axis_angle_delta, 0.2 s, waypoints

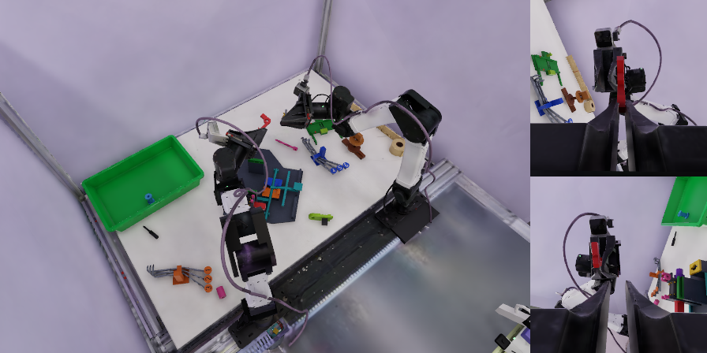R 399 -84 264, 50 86 13, 24 2 -97, 17. L 382 22 295, 51 -85 12, -31 -5 95, 8. Camera -167 411 1055, 45 -33 -83, -60 -80 0

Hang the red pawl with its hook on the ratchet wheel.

right position: -4.5 0.3 -0.2; rotation: -0.38 -0.90 0.22 9.2; gripper: 1.5
left position: 3.4 3.3 0.4; rotation: 0.46 -0.26 0.85 16.0; gripper: 0.0
